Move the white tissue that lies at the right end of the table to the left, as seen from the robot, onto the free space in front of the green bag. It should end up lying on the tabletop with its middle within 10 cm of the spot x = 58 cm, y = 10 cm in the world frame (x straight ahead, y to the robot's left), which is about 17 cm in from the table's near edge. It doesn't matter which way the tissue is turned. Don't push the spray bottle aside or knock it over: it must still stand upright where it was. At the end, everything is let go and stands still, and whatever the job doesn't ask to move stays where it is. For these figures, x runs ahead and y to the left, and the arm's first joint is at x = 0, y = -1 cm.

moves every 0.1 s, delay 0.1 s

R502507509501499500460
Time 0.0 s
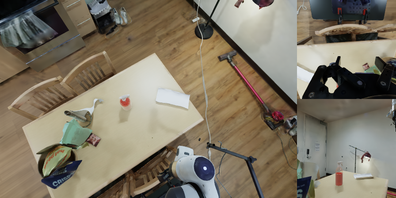C573 R525728229476597489418474449088e569659120

R505514518502497499460
R509525533503495498460
R513535544505493498465
R516543554506490497474
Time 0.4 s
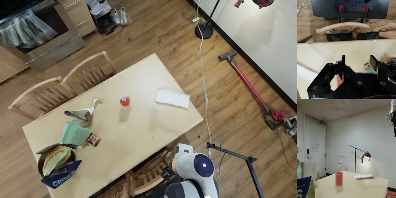C573 R526731233477597490419475448061e568658123

R517548560507489496484
R518549564507487495493
R518549567508486494500
R519547569508486493500
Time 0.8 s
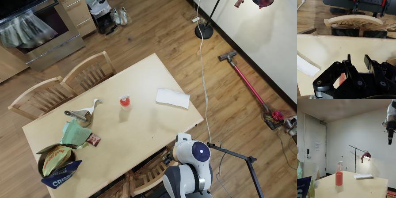C573 R530745249479598495423480439040e563654136

R519546570509485493500
R518545571509485494500
R517545571509485495500
R517546572509485495500
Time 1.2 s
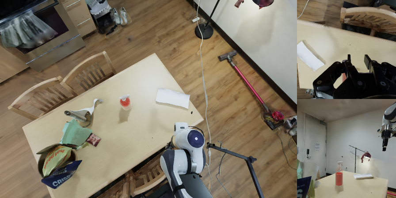C573 R535761268485599502433492426040e553652155

R518547573509485494500
R518548574509485493500
R518548575510485493500
R519549575510485493500
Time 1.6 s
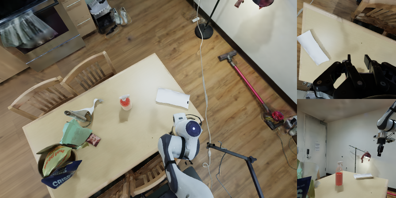C573 R539773284488599509442500419040e542655171

R521550574510485493500
R521550574509485494500
R520550574509485495500
R519551574509486496500
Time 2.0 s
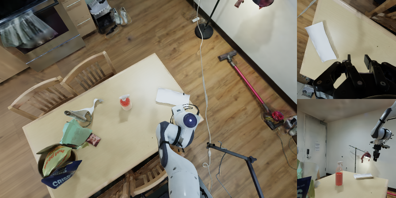C573 R544787302492598516454511412040e532665190

R518551575509486496500
R516553573509487496500
R514555573509487497500
R510553565509489498500
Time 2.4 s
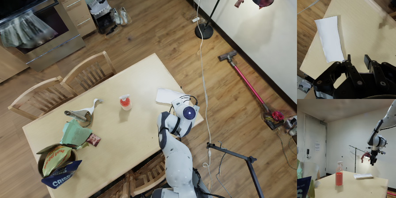C573 R549802319494597522466519408040e531679206

R508550558508490498500
R505542546507493499500
R502534537506494499500
R500520527505496500500
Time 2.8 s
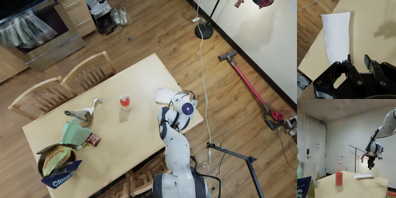C573 R551816332495596527475525406040e533694216

R499509520504497501500
R499501515503498502500
R500498512503498502500
R500498510503499502500
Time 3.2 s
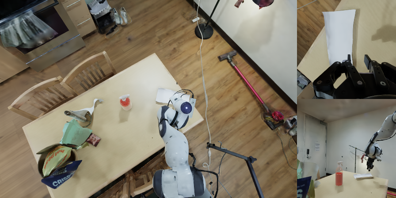C573 R551820336496596528477527406040e534699219

R500499508502499502500
R500500506
R500501504
R499501502
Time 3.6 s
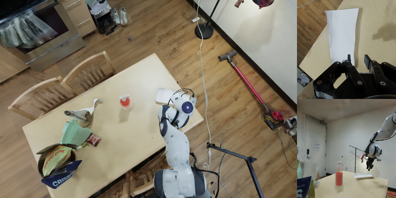C573 R552820337494595530477528407040e534700219

hold
hold
hold
hold
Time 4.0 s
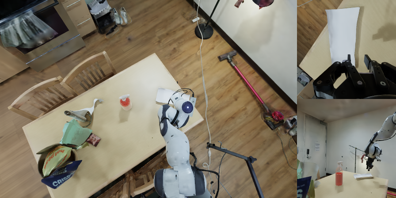C573 R551820338493595530478528407040e535701220

hold
R500512502
R499524504
R498540509499501500500
R499553513
R499557517
R499557520
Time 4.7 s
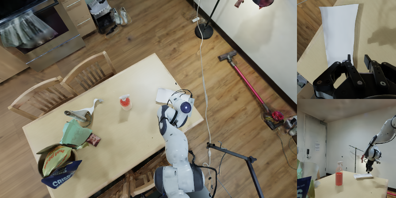C573 R550830339493596528478526406040e535708222

R499549520
R499541520
R499529518
R499520516
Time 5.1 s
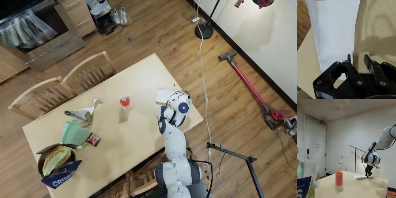C573 R550846342493596528479527406040e537722226

R499511512
R499505509
R499502505
R500500503
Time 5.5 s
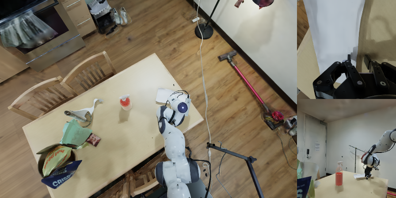C573 R550849345493595530479528406040e537728226

hold
R500501501498502500500
hold
R500502499
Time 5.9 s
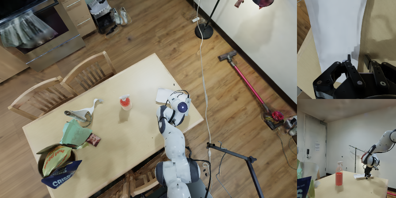C573 R550848345493595530477528407040e537729226

R501501498
hold
hold
hold
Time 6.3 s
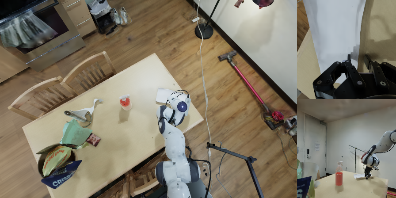C573 R550849345494595529477527407040e538729226

hold
R500499499500500499460
R500499499500500499460
R500499499500500499463
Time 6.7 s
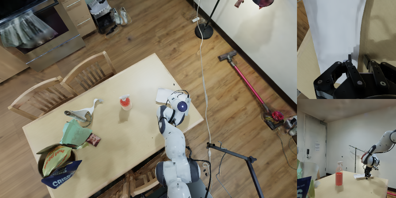C573 R550849345494596529477527406031e538729226

R500499500500500499473
R500499500500500500483
R500499500500500500491
R499499500500500500491
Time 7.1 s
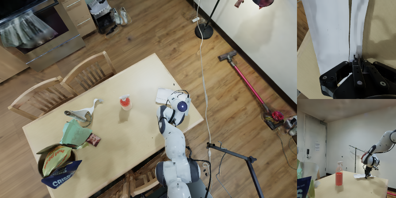C573 R550849345494596529477527406008e538729226

R499500500500500500491
R499500500
R499500499
R500500499
R500500499
R499490498
R498480497
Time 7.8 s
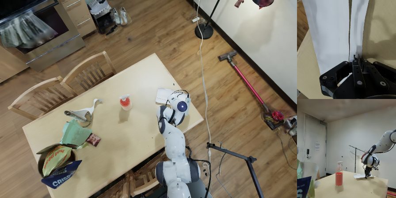C573 R550849345494596529477527406008e537729226

R495464493499500500491
R492452486497500501491
R487442473494500501491
R483437462492500502491
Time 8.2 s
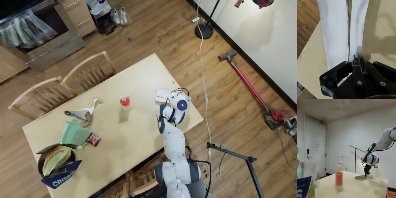C573 R549841347494595530477528407008e536723226

R480440452491500502491
R479445445490500502491
R481456445491500502491
R483465448493500502491
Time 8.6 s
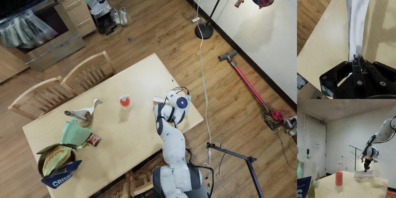C573 R543822338492597523477520405008e532705221

R489478459495500501491
R494488470496500501491
R498495479
R499498485
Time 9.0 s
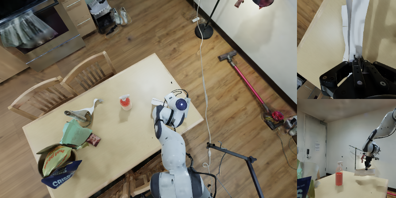C573 R540817331491598520476517404008e531696217

R499498488
R499497490
R498496493
R498496495
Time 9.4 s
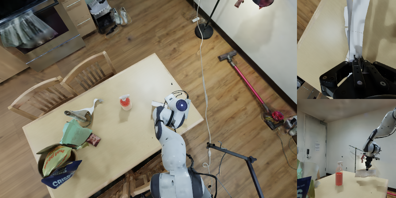C573 R540817329492598518476516404008e531694216

R498497498
R498499499
hold
R499502501
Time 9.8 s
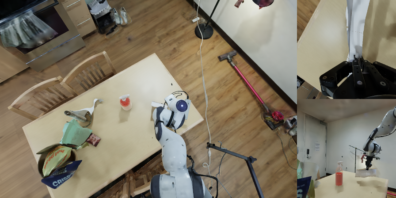C573 R540816328491598518476515404008e531693215

R500502502
R500501502
R501501503
R501501503
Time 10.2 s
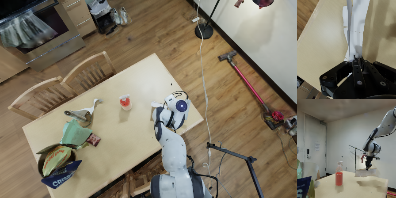C573 R540816327491598518476515404008e531693215

R501501503
R501501503
R501501503
R501501503
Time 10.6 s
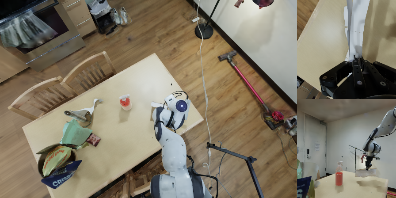C573 R540816327491598518476515404008e531693215

R501501503
R501501503
R501501503
R492501494
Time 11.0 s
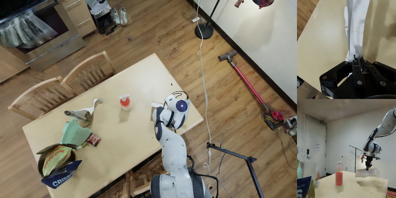C573 R540816327491598518476515404008e531693215

R484501486499500499491
R473501472498500498491
R465500459497501497491
R456497446495501496491
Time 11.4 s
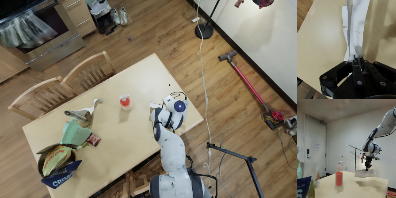C573 R534818324491598516477514404008e528691214

R451494437494501496491
R451492432493502496491
R452493430493502495491
R454495430493502495491
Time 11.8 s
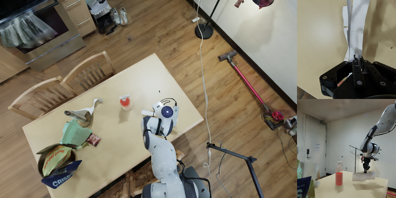C573 R519819311494599510478508403008e521686209

R455498431494502495491
R454501433494503496491
R455504436495503496491
R454507439496503496491
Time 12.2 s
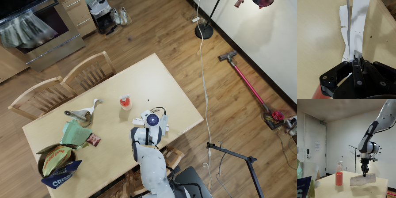C573 R502821293497600502478502402008e514681201

R454509442498502497491
R453512445
R452514447
R451517448
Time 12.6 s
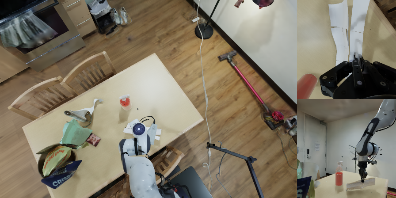C573 R485825278499600499478499402008e506680195

R451519450
R451521452
R451524454501503499491
R451526456501503499491
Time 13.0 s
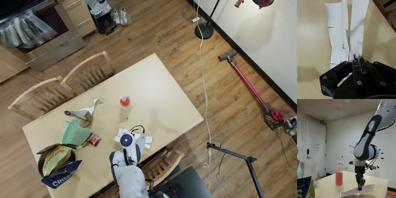C573 R468831263499600499479498402008e499681190

R450528457502503499491
R452527461502503499491
R453526464502503499491
R459523472501503500491
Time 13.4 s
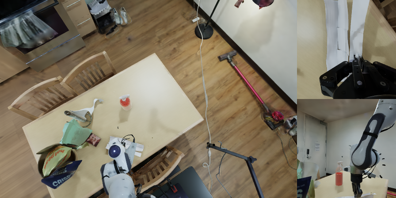C573 R452838248500600499479499402008e492685186

R464520478501503500491
R473517485501503500491
R480514490502503500491
R489510496502503500491
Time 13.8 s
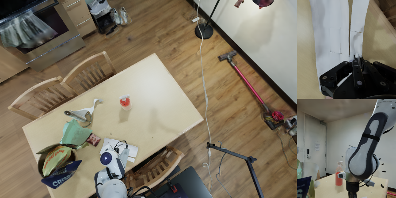C573 R441843239500600498479498402008e486689183

R495506500502503500491
R499504502501503500491
R500502503501503500491
R501502503501503500491
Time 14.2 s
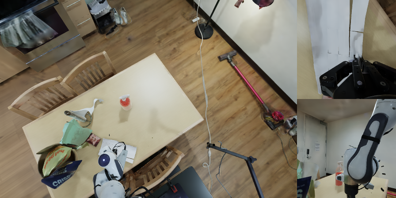C573 R438844238500600499479499402008e484690182

R501502503501503500491
R502502503
R502502502
R501501501
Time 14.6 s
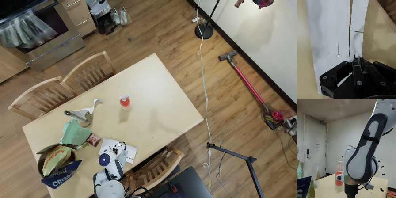C573 R439845239500600499476499403008e484691182

hold
hold
hold
hold
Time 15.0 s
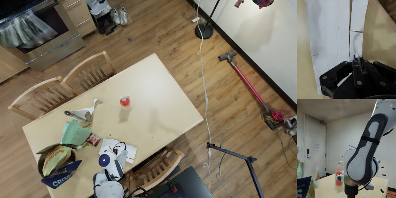C573 R439845239500600500476500403008e483691181

R500499501500500500531
R500499500500500500531
R500497500500500500531
R500496499500500500521
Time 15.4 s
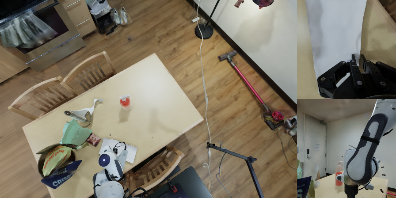C573 R439845239500600500476500403023e483691181

R500484499500500500512
R500472499
R500451498
R502434495
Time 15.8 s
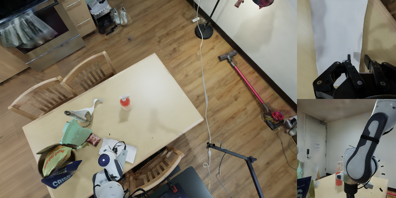C573 R438842241500600502476502403040e484689180

R506432491497500499500
R511436487497500498500
R514456486497499498500
R515474485497499497500
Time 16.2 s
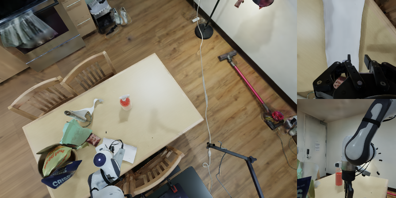C573 R435824242498600502476502403040e488680175

R515488486497499497500
R514495488497499497500
R513496490498499497500
R511495491498499497500
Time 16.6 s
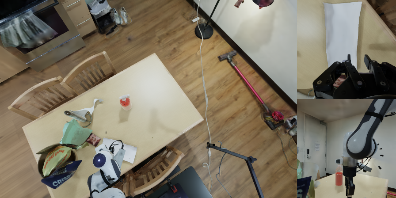C573 R436822241498600502476501403040e491677174

R509494492
R506494495
R503495497
R501498499
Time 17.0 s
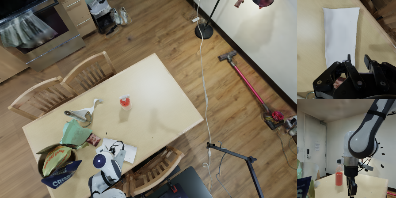C573 R439821239500600500477500403040e492676173

hold
R500502501
R499502501
R499502502
R499502502
R499502502
R499502502
R499502502
R499502502
R499502502
R499502502
R499502502
R499502502
R498501502
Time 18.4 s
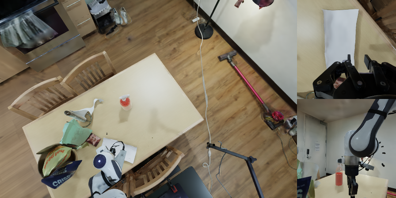C573 R439821238501600500476500403040e493675173

R498500502
R498500502
R498500502
R498500501
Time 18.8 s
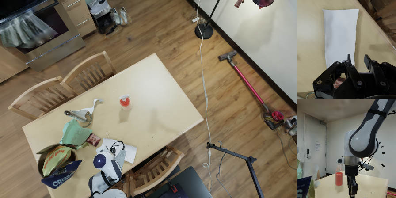C573 R439821239501600500476500403040e492675173

hold
hold
hold
hold
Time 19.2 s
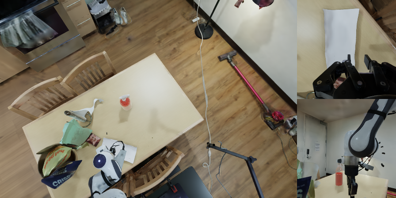C573 R439821239501600500476500403040e492675173

done
